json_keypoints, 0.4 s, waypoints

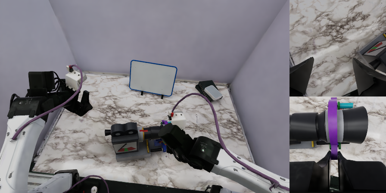R 195 -99 182, 69 16 -71, 22 -98 0, 13. L 288 290 286, 73 -33 -60, -42 -91 -1, 81. Camera -77 5 810, 63 4 -78, 9 -100 3
{"right": {"points": [112.3, -118.0, 267.5, 190.9, -83.2, 182.2, 198.2, -115.1, 182.2]}, "left": {"points": [200.4, 329.6, 357.4, 267.1, 244.0, 285.3, 309.5, 336.1, 286.5]}}

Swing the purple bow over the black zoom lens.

{"right": {"points": [109.1, -119.2, 253.0, 188.9, -92.0, 167.0, 193.2, -111.6, 167.2]}, "left": {"points": [200.7, 329.1, 357.1, 267.4, 243.4, 285.2, 309.8, 335.3, 286.3]}}
